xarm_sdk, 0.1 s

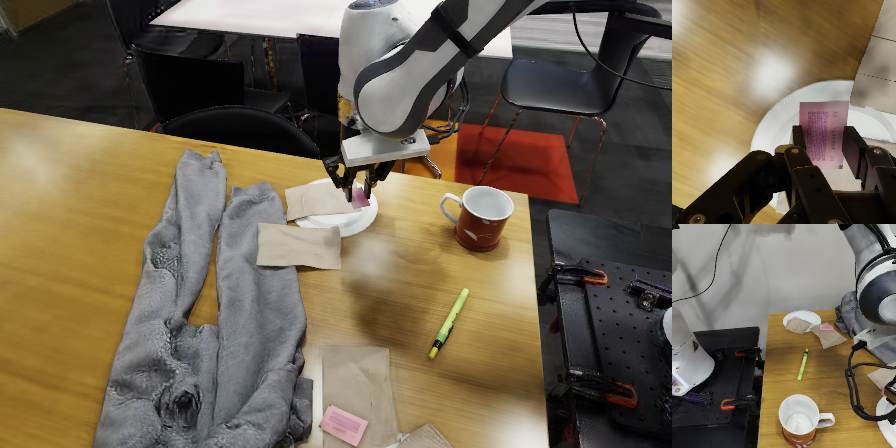R 580 -165 85, 2 1 -100, 87 50 2, 34. Camera 475 416 605, 17 -68 -72, -97 -24 0
arm.set_servo_cartesian([579.8, -165.2, 84.9, 178.9, 0.0, 119.9])
arm.set_gripper_position(326)

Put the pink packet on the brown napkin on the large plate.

arm.set_servo_cartesian([616.7, -188.6, 91.2, 180.4, 0.2, 128.0])
arm.set_gripper_position(0)
